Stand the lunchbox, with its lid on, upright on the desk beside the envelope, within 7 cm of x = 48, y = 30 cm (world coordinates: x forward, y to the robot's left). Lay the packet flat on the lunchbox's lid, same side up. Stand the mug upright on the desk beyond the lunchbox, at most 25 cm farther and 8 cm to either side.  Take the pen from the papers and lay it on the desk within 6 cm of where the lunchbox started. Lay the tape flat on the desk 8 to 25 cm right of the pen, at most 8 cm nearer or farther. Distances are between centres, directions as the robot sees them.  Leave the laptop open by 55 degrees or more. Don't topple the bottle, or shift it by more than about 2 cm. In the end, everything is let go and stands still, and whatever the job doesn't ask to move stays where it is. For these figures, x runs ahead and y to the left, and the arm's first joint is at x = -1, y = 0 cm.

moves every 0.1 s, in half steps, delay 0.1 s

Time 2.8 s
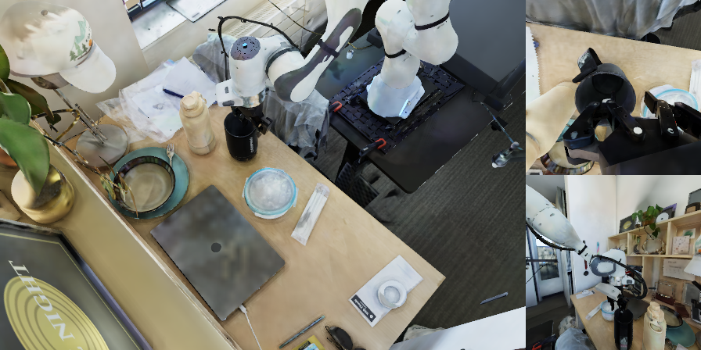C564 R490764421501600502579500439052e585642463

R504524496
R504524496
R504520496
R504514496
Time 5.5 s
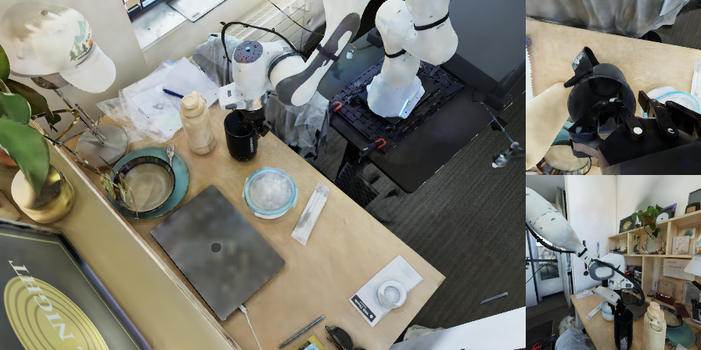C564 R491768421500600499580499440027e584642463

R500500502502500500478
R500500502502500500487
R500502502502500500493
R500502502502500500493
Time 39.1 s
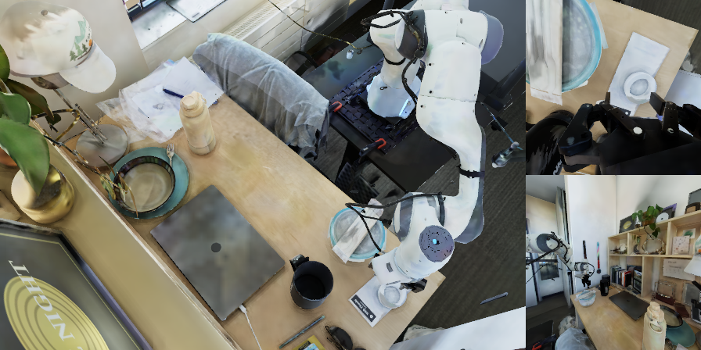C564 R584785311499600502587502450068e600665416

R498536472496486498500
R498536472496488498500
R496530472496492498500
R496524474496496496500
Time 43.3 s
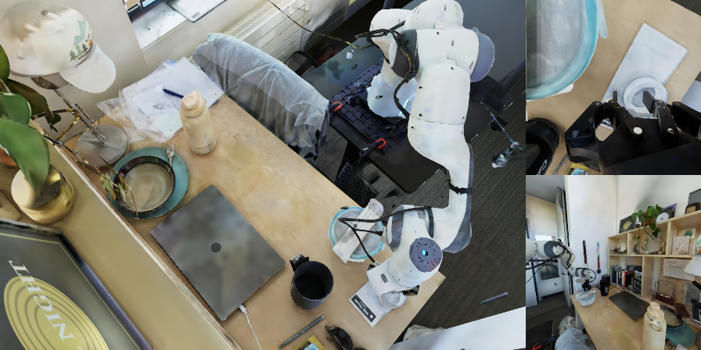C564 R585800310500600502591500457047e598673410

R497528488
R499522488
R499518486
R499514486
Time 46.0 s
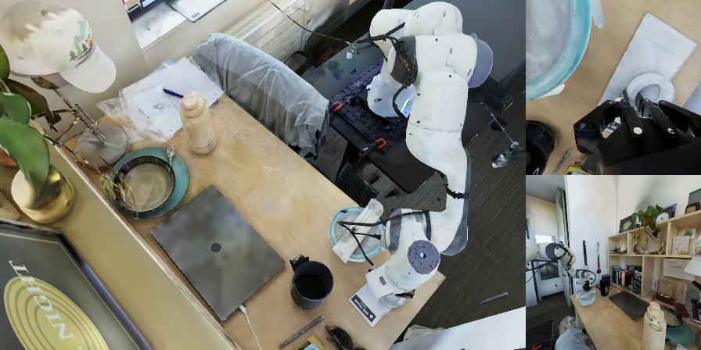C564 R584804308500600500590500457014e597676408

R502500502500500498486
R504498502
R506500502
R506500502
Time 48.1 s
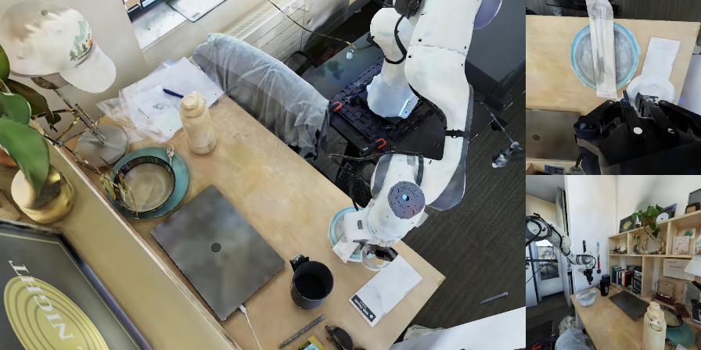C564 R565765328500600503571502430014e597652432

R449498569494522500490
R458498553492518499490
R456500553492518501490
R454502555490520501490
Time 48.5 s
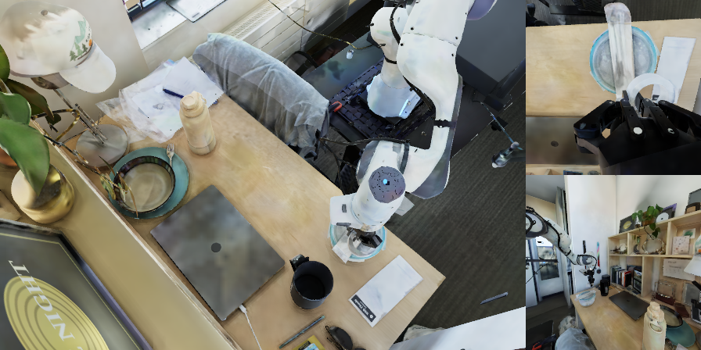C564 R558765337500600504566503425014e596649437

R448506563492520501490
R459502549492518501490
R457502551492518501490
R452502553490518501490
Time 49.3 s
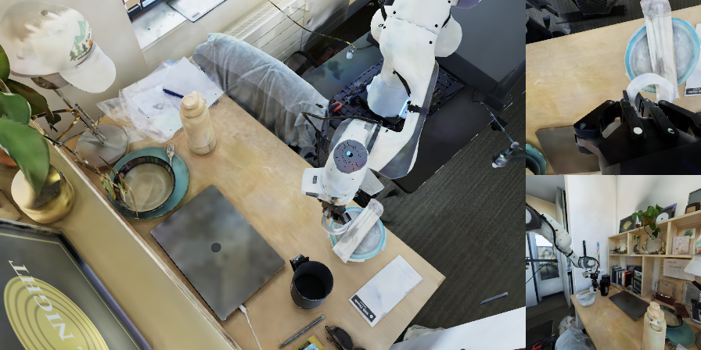C564 R543769355501600504554503416014e594646444

R444502560492518501490
R455500545492514501490
R453500547492514501490
R451502549490514501490
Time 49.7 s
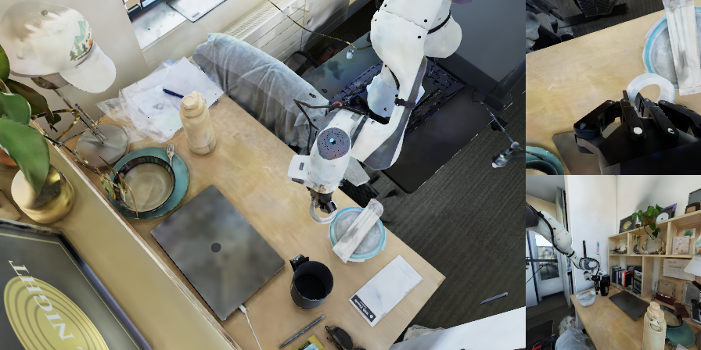C564 R536770363501600504548503412014e592645447

R442504558490516503490
R453500545490512503490
R451500549490512503490
R451500551492512503490
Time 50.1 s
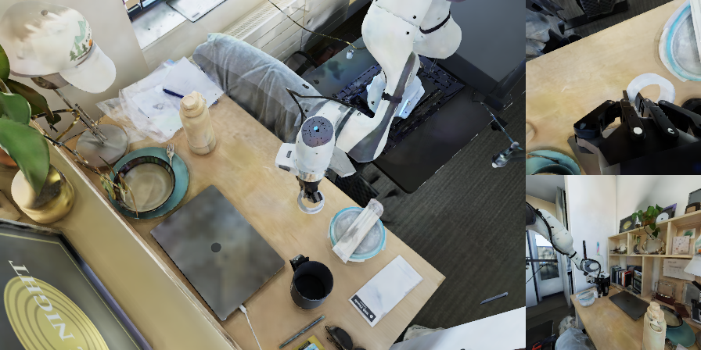C564 R528772372501600504540503409014e591644449

R442502558492514503490
R453500545492512503490
R449500547490512503490
R447502549490514503490
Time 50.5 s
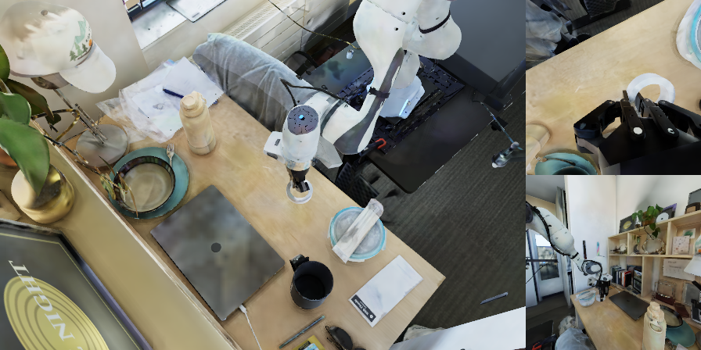C564 R521774381501600504534504406014e589644451

R440504556490516503490
R451500543492512503490
R447504545492512503490
R445506546492514503490
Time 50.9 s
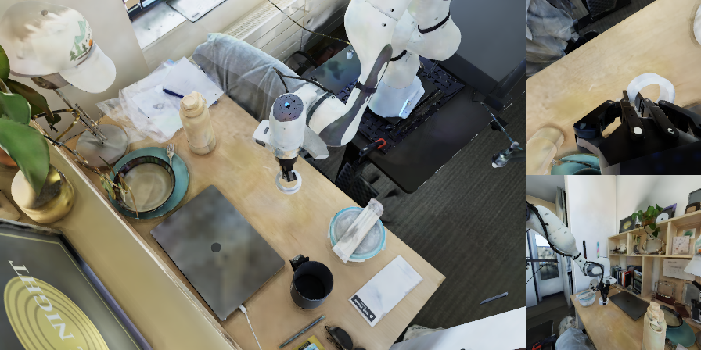C564 R514775389502600504528503404014e588644453

R436512554492516503490
R445512543494512506490
R441518544494512506490
R439526544494514506490
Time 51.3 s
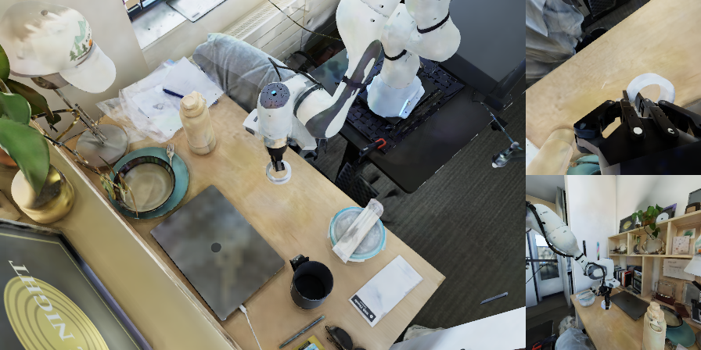C564 R507776399503600503520502402014e585644454

R430532552494518506490
R441526540496514506490
R439534540496514506490
R437540538496516506490
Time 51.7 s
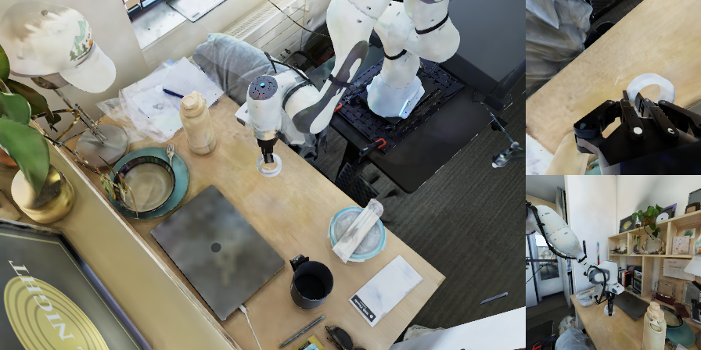C564 R501780407503600502512502401014e582646453

R429548541496518506490
R436538532495514508490
R438550526497516508490
R445556518497516508490
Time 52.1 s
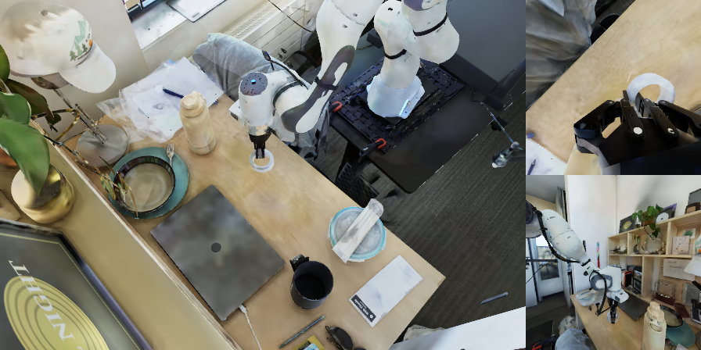C564 R496786413503600502505501400014e578648452

R449560515497516508490
R451558513497514508490
R455544507497510508490
R462536500498506506490
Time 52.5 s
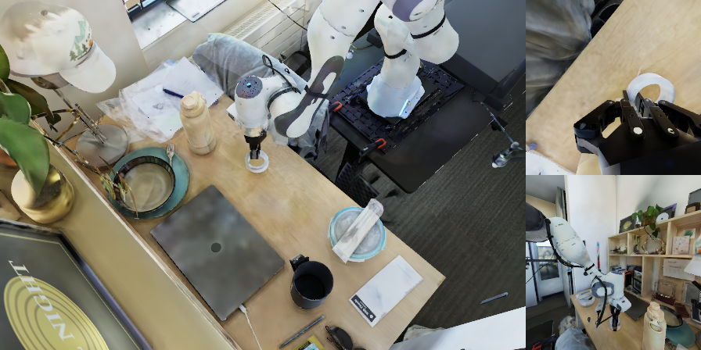C564 R492795418503600502496502400014e573652448

R466530494496504506490
R469526490495502508490
R471524490495502508490
R472522492495502508490
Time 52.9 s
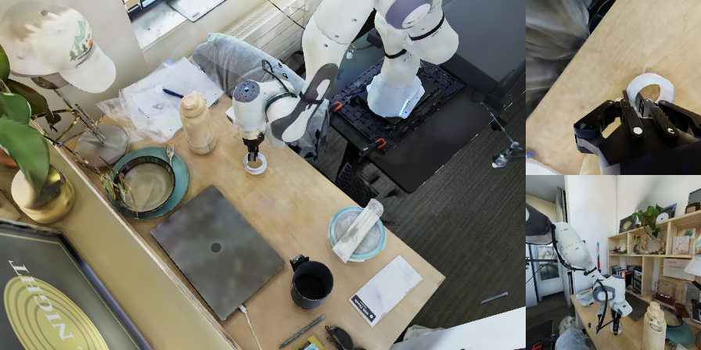C564 R491800418504600502493502400014e570655446

R472520492495502508490
R472520492497500508490
R472518492497500508490
R472512492497500508490
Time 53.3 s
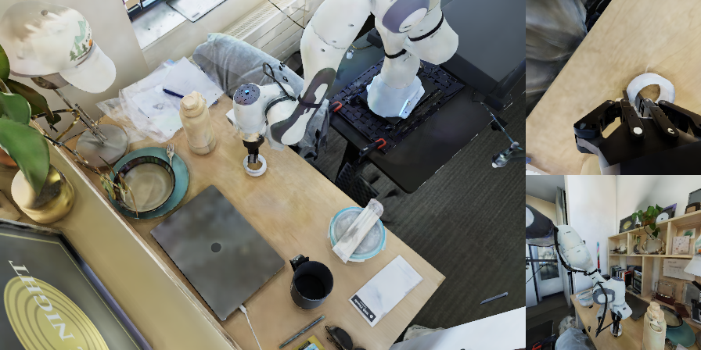C564 R491803418503600502493502400014e568656445

R472506492495500508490
R474502492495500508490
R474502492495500508490
R474502492495500508490
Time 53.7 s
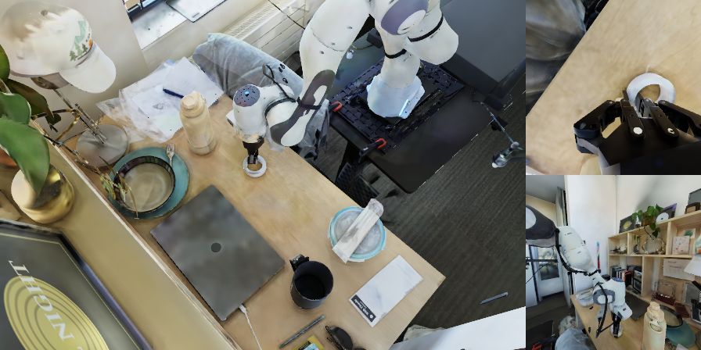C564 R490804418503600501493502400014e568657444

R480502495
R486502497
R492500497
hold
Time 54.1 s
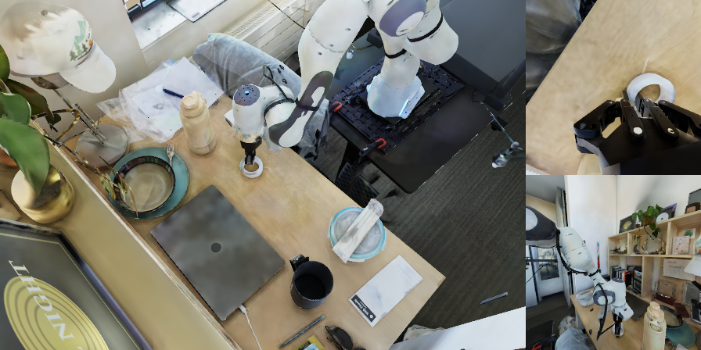C564 R488804418500600500492500400014e567657444

hold
hold
hold
hold
R502500500500500498530
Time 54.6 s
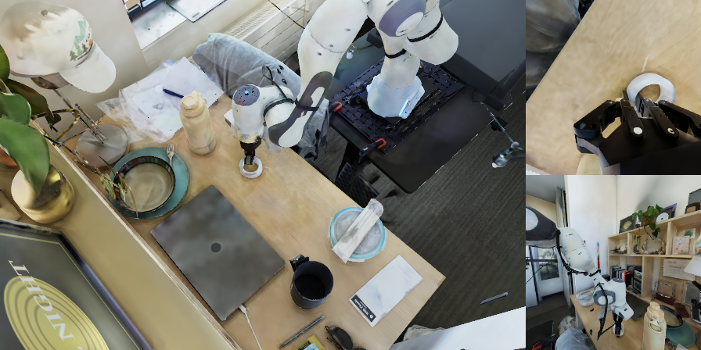C564 R487804417500600500493500400014e567658444

R502500500500500498530
R502454502500502498530
R502408504500504498522
R508376535502512498513
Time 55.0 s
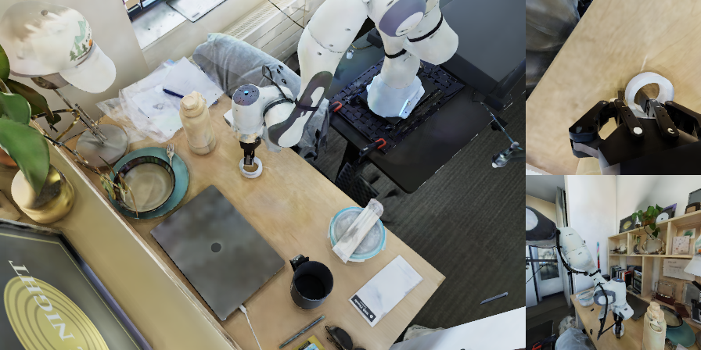C564 R487804417500600499493499400031e567658444

R516358567502518498505
R528386594504520496500
R539422609504518494500
R547456613504516494500
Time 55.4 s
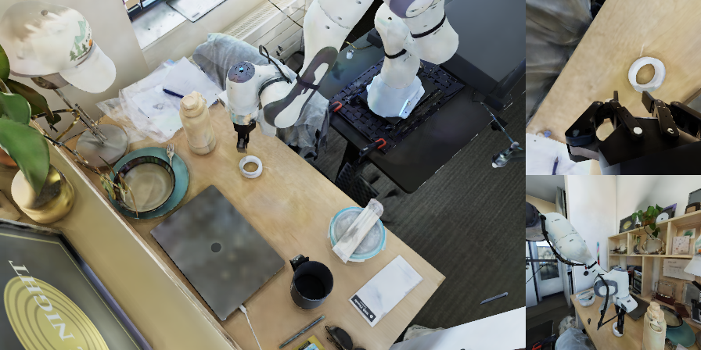C564 R483787424498600498486498401044e574650451

R545478583504512494500
R537488583504512494500
R527488584504512496500
R518488597504512496500
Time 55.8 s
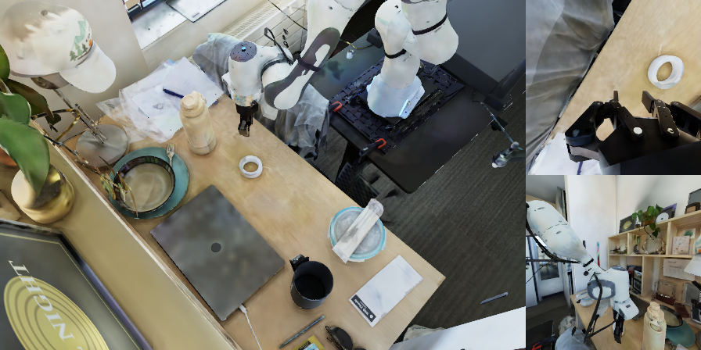C564 R485784436499600498480498402044e577646458

R515486579504508498500
R507486581502508498500
R499486582502506498500
R492488592502508498500
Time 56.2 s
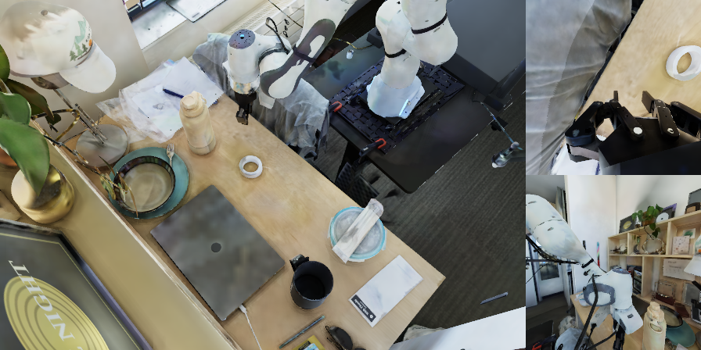C564 R484784448499600499474499404044e577646461

R497488572502506498500
R485488569502506498500
R476490567500508498500
R463490574500510496500
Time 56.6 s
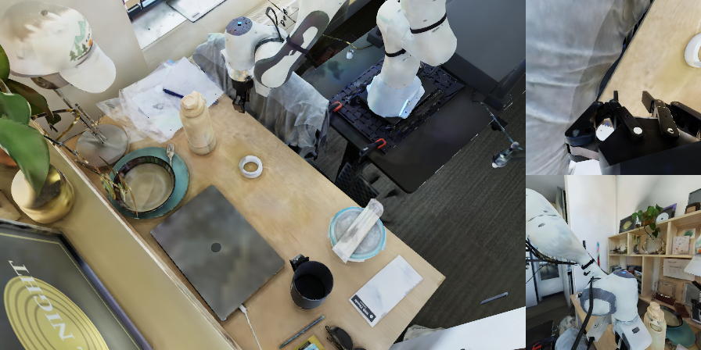C564 R481783459499600500470499405044e575646463

R470494560500508496500
R462498560502508494500
R456500559502508494500
R446502565500508494500
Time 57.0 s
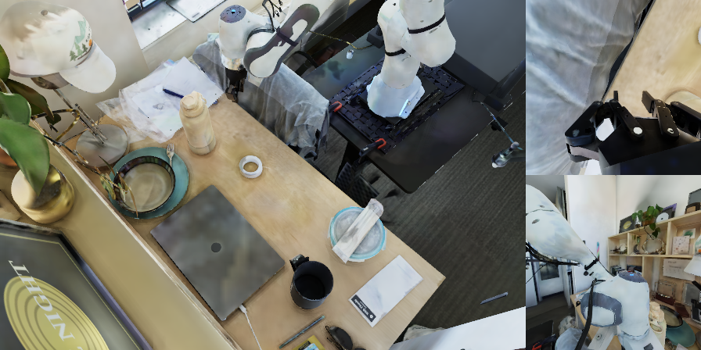C564 R476782468497600499466498406044e573647465

R457502551500506494500
R451502551502506494500
R443502548503508492500
R431502550501508492500
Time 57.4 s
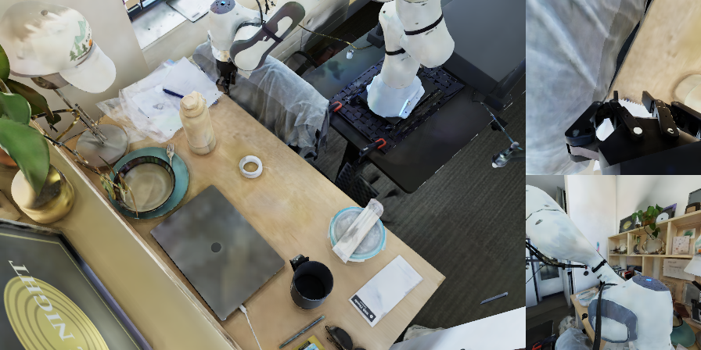C564 R469782476497600499463498407044e568650464

R445502539500506494500
R438504534500504494500
R430506525500504494500
R416504525500504494500
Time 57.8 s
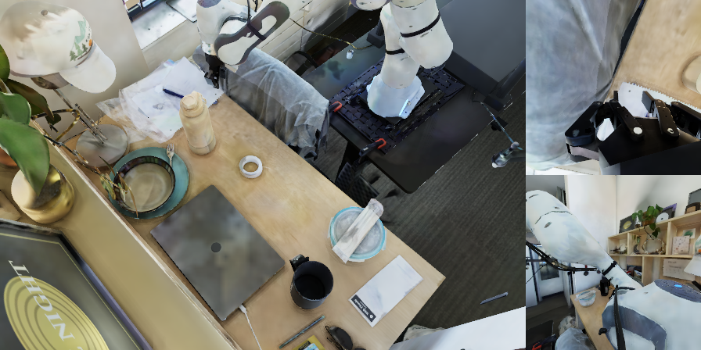C564 R460782483498600500460499409044e561655464

R435504518500504494500
R429506513500502494500
R424506505500502494500
R410504502500502494500
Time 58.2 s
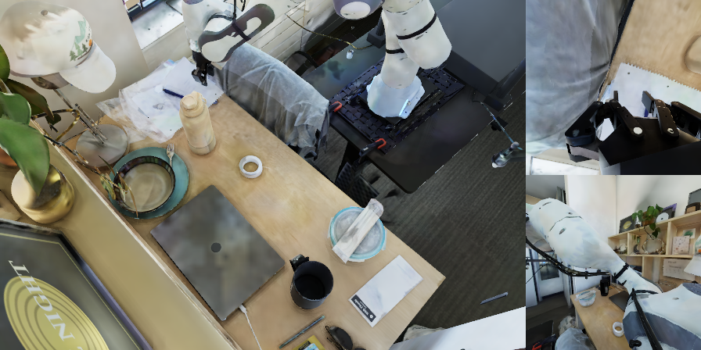C564 R448782487498600500458499409044e553662464

R430504501500502494500
R426506499500502494500
R420508495500502494500
R414508492500502494500
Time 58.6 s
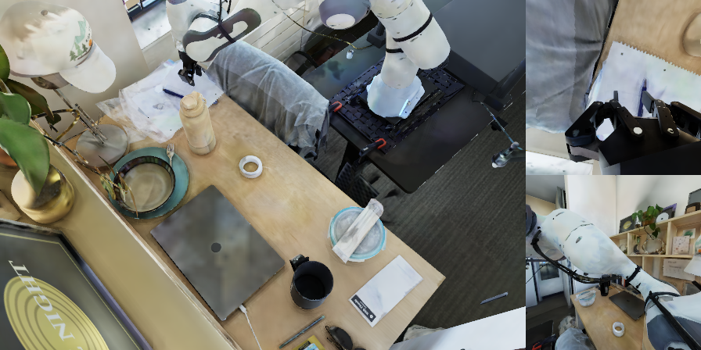C564 R438783487498600499458498409044e547668464

R426508493502504494500
R436514494502504494500
R448520495502504494500
R454520493502506494500
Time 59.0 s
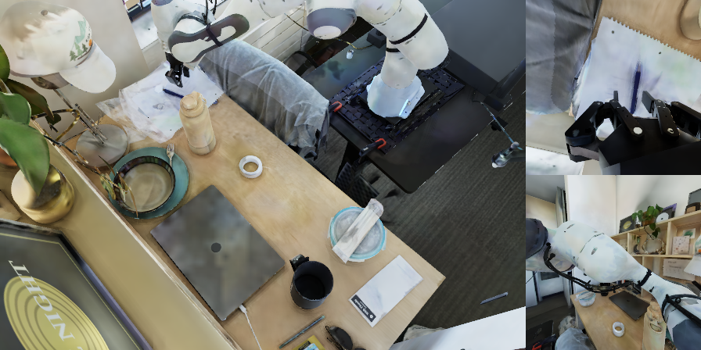C564 R427784487498600499459498409044e540678466

R462518494502506494500
R468514494502506494500
R474510494502506494500
R478506495502506494500
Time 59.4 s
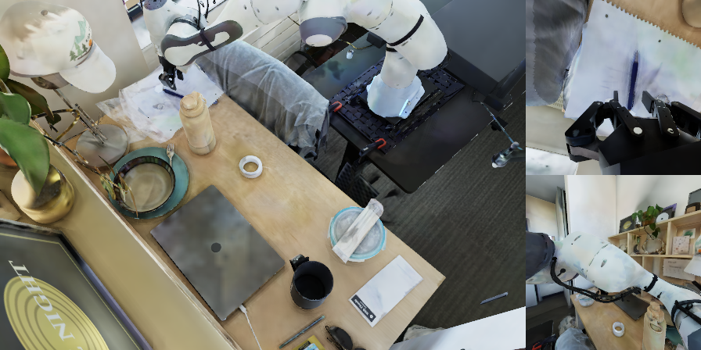C564 R420787486498600499459498409044e535686468

R482506495502506496500
R484506493502506496500
R486506493502506494500
R495504492502504494500
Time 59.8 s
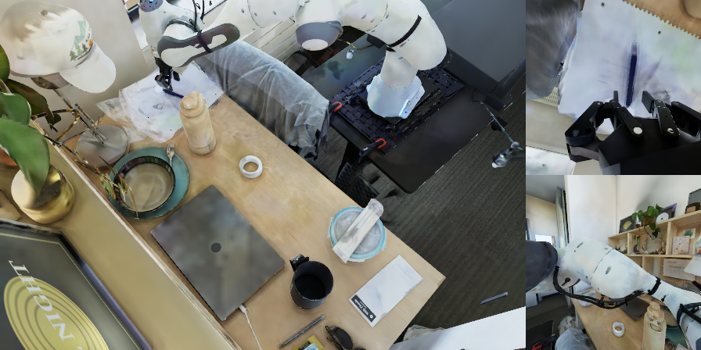C564 R417788486498600499459498409044e533691469

R498500494502504494500
R502500494502506494500
R504498494500506494500
R506496494500506494500
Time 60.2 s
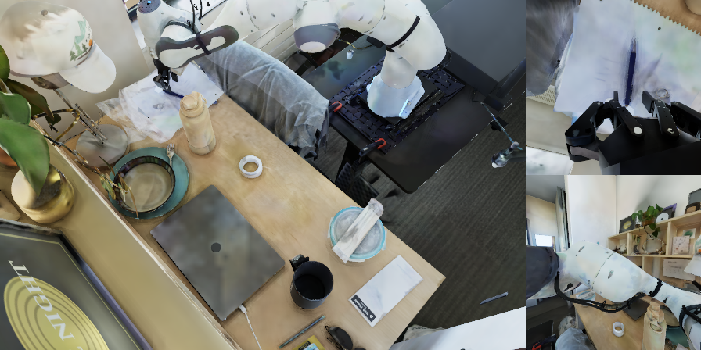C564 R416789486498600499459499409044e533693469

R506496494500506494500
R506496494502504496500
R504498496
hold
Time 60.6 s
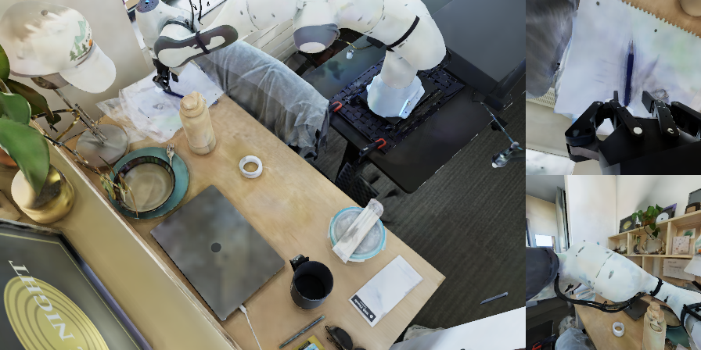C564 R416788485500600499457499410044e532694470

hold
hold
hold
R502500504
R502500504
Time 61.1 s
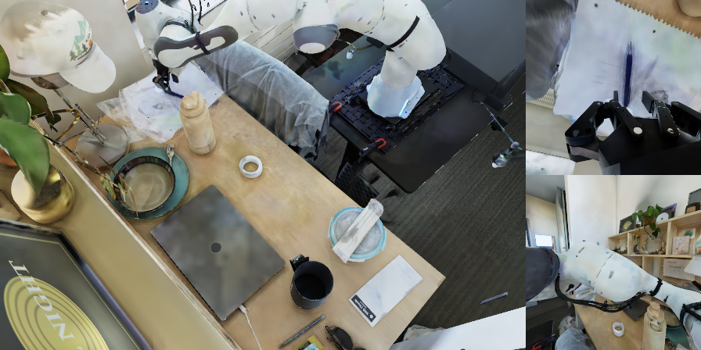C564 R416789485500600499457499410044e532694470

R502500504
R502500504
hold
hold
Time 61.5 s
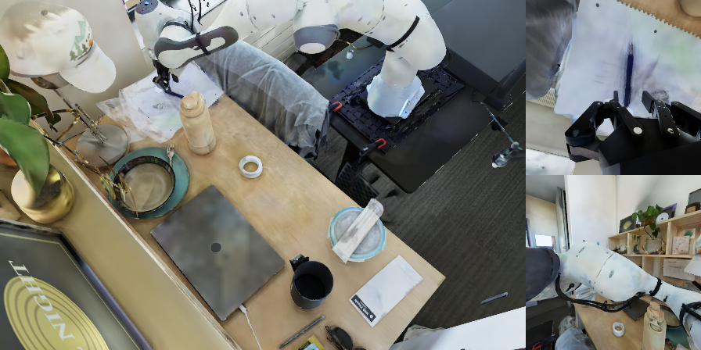C564 R416789485500600500457500410044e532694469

R500516494500504500484
R501532484500508500484
R501530484500506500486
R499538488500504502495
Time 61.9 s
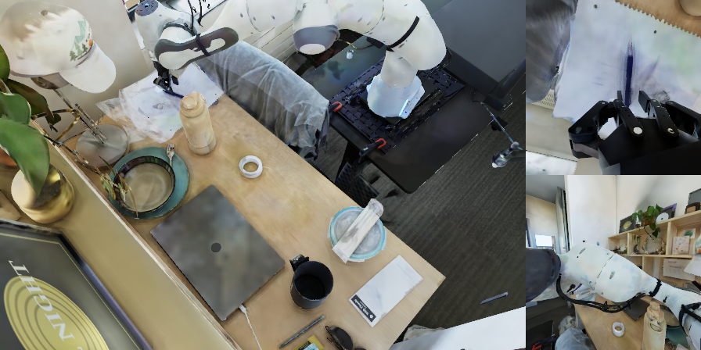C564 R417790485501600500456500410033e532694469

R494538494
R492536497
R490528499
R494524498
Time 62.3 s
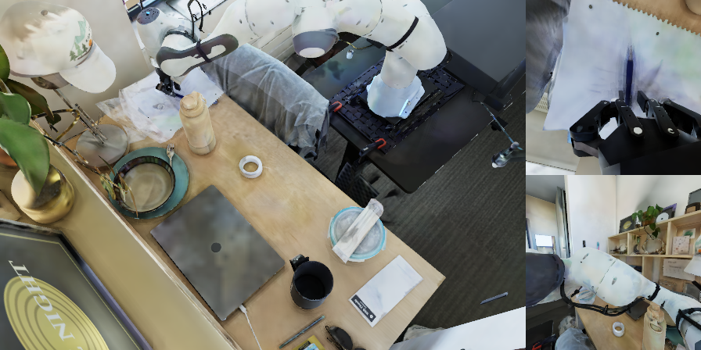C564 R418795483503600501455502411028e532697468

R494520496498502506500
R498520494498502506500
R500522494496502506500
R502522494496502504500
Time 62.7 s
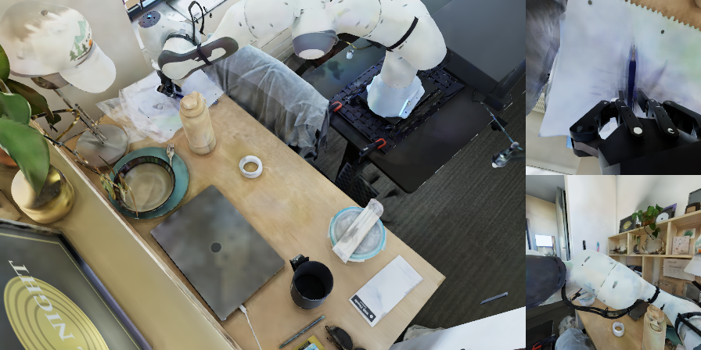C564 R418798484502600502455503411028e531698468

R504522494
R504522494
R504522494
R504522494
R504522494
R504518494
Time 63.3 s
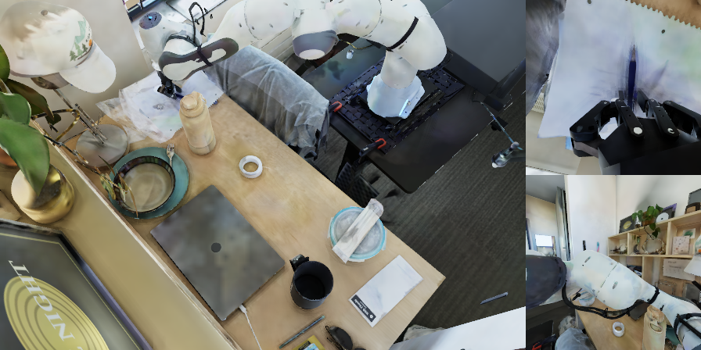C564 R418799484502600502455503411028e531698468

R504516494
R504514494
R504514494
R504514494496502504472
R504514494496502504472
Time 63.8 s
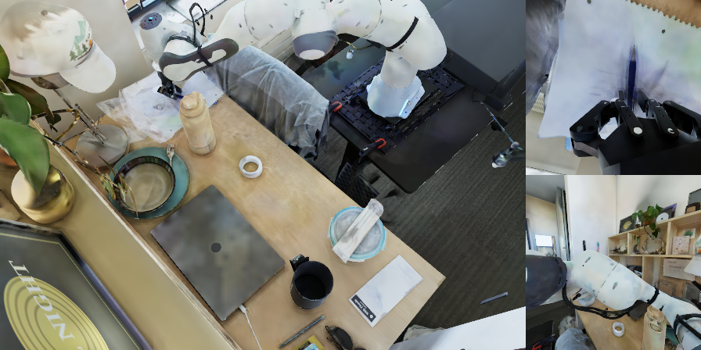C564 R418799484502600502455503411028e531698468

R505516492496500502475
R507514492494500502484
R507512492494500502487
R507512492494500502487
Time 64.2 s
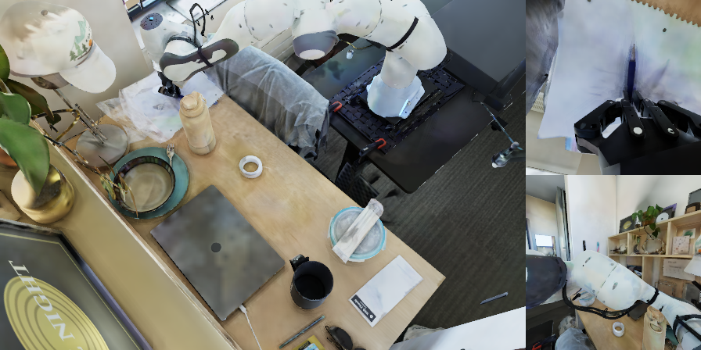C564 R418799484501600502454502411013e531698468

R507512492494500502487
R507512492
R507512492
R507512492
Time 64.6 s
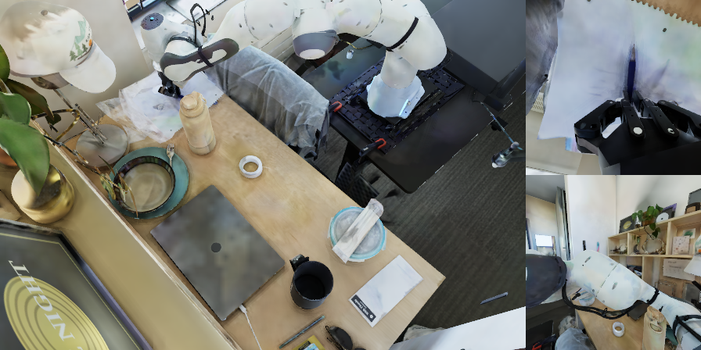C564 R418800484501600502454502411013e532697467

R507512490
R511466491496496500490
R517420491494492500490
R543406493496486500490
R569400494496482500490
R594408498496478498490
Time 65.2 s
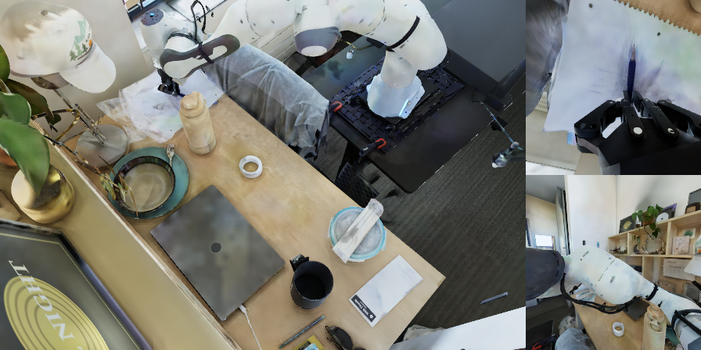C564 R418796483500600501455501411013e532694467

R582434499498482498490
R592454502498482500490
R598468504500482502490
R608476507502482502490
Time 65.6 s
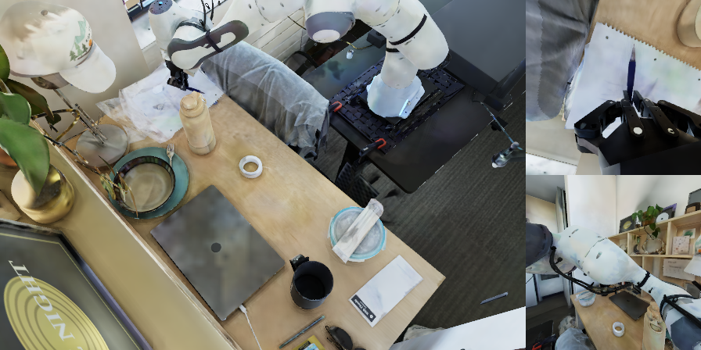C564 R428787482501600499462500408013e539680465

R590474506502484502490
R592472504500484502490
R594468504500484504490
R602468507500482504490
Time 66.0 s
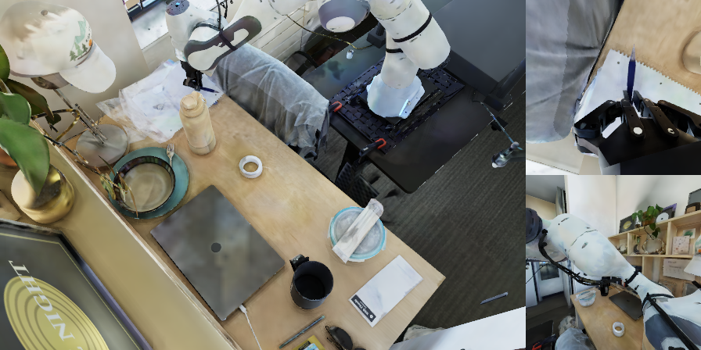C564 R442787482502600500468501405013e547669463

R582468507500484504490
R584468503500484504490
R586468500500482504490
R594468498500482504490
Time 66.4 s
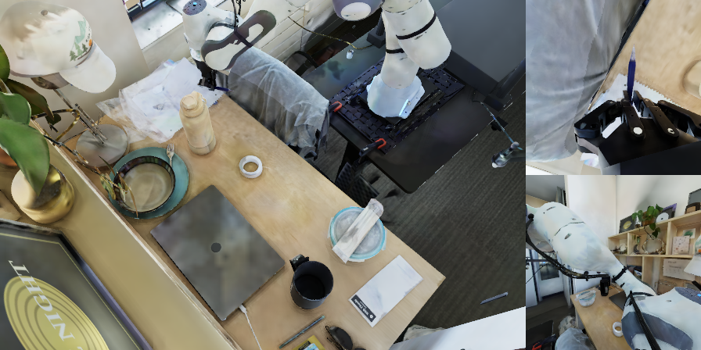C564 R453787482502600500473501404013e553661464

R574468499500484506490
R575468491498484506490
R575468483498482506490
R584468477498482506490
